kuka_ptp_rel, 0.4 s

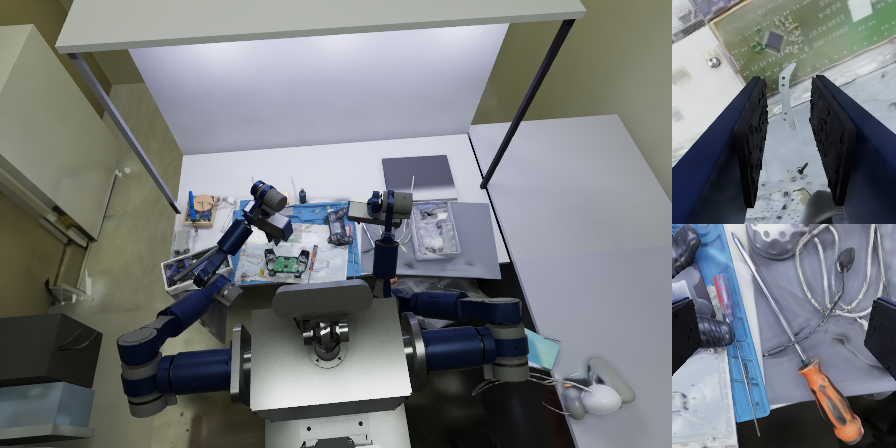R joints -64 125 83 -110 -45 115 4, 462 -173 161, 35 -10 -93, -26 -97 0, 86. L joints -132 -105 128 -65 -16 106 -9, 501 164 25, -1 0 -100, -56 -83 0, 21. Camera -172 -12 1258, 50 -3 -86, -9 -100 -1

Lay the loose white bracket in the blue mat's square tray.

L: PTP_REL {A1 0.81, A2 0.47, A3 0.11, A4 0.00, A5 0.24, A6 -0.85, A7 0.28}
L: GRIP(20.6)
